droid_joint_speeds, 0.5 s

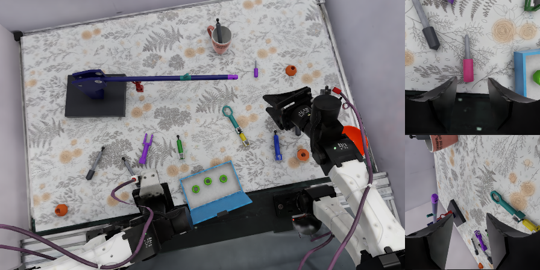R joints 2 59 33 -11 -11 79, 310 -225 146, 78 22 -59, -55 -23 -81, 45. L joints -80 64 37 -56 -37 -81, 105 152 62, 62 3 -78, 5 -100 0, 43. Camera 116 9 883, 18 -3 -98, -18 -98 0

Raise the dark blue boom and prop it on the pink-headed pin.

[0.62, 0.62, -0.10, 1.15, 0.51, 0.41, 0.50, 0.01, 0.01, 0.01, 0.00, 0.00, -0.01, 0.53]
